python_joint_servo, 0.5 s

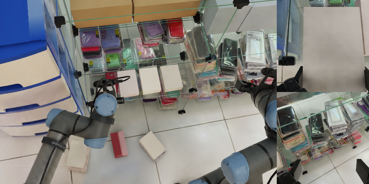R joints -75 -57 -77 -101 64 32, 316 -504 664, 60 -30 -75, -45 -90 0, 88. L joints -116 -83 -98 -68 100 -25, 440 20 376, 39 0 -92, 0 -100 0, 85. Camera -3 -5 1527, 38 -10 -92, -16 -99 4
right.servo_j([-1.313, -1.000, -1.349, -1.766, 1.120, 0.558])
right.gripper.move(0.088)
left.servo_j([-2.021, -1.457, -1.705, -1.180, 1.749, -0.428])
left.gripper.move(0.085)

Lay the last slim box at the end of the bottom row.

left.servo_j([-1.993, -1.514, -1.687, -1.137, 1.737, -0.401])
left.gripper.move(0.070)
